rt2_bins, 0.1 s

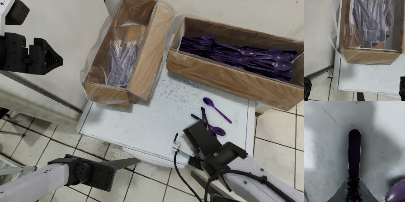R 165 -107 23, 9 10 -99, 98 -18 8, 8. L 270 322 361, 46 2 -89, 4 -100 -1, 94. Camera 131 -10 613, 31 18 -93, 22 -97 -11

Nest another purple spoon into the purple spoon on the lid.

0 128 128 128 128 128 128 255 128 128 128 128 128 128 0
